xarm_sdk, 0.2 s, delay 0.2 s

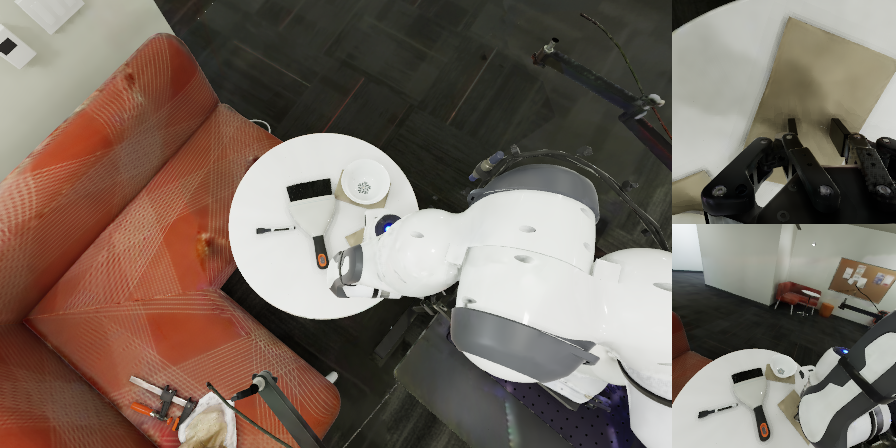R 423 57 13, 2 -1 -100, 3 100 -1, 39. Camera 414 239 998, 15 -18 -97, -77 -64 0
arm.set_servo_cartesian([423.3, 57.2, 12.6, -179.4, 0.9, 178.4])
arm.set_gripper_position(381)

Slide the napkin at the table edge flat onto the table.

arm.set_servo_cartesian([435.0, 84.4, 9.9, -180.2, 0.0, 177.4])
arm.set_gripper_position(385)
